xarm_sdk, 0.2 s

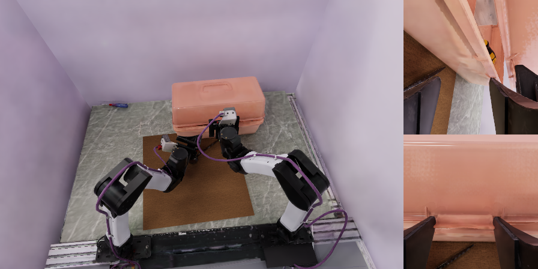R 442 -106 175, 99 4 -12, 4 -100 1, 67. L 397 4 111, 94 -26 -22, 13 -32 94, 57. Camera -117 5 946, 55 -3 -84, -8 -100 -2
right.set_servo_cartesian([441.7, -106.4, 175.5, 177.1, -83.2, 5.0])
right.set_gripper_position(673)
left.set_servo_cartesian([397.2, 3.5, 111.0, 102.9, -15.2, 70.9])
left.set_gripper_position(572)

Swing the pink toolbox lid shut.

right.set_servo_cartesian([441.3, -107.3, 167.5, 178.6, -84.8, 2.6])
right.set_gripper_position(503)
left.set_servo_cartesian([400.0, 0.9, 123.0, 97.6, -7.3, 70.4])
left.set_gripper_position(554)
